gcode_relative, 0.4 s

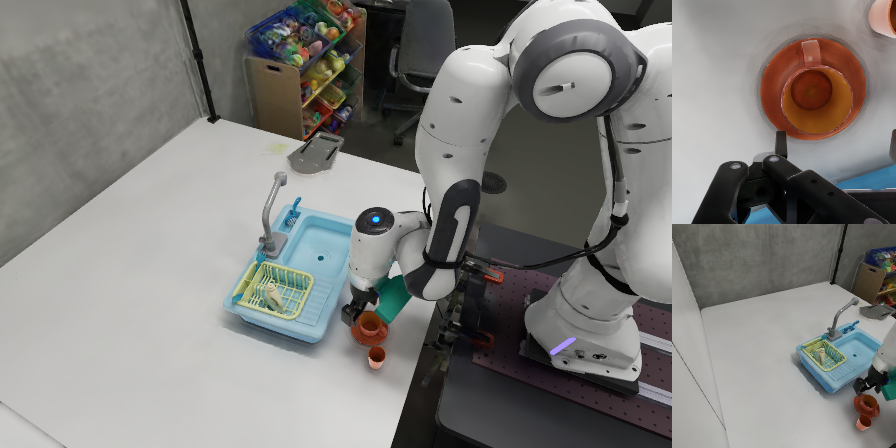R 419 92 77, 1 -1 -100, 30 95 -1, 76. Camera 295 543 907, 27 -62 -74, -92 -40 0

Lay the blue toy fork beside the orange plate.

G91 G1 X66.6 Y4.1 Z80.2 A-7.2 B-4.0 C-18.6 S57.7
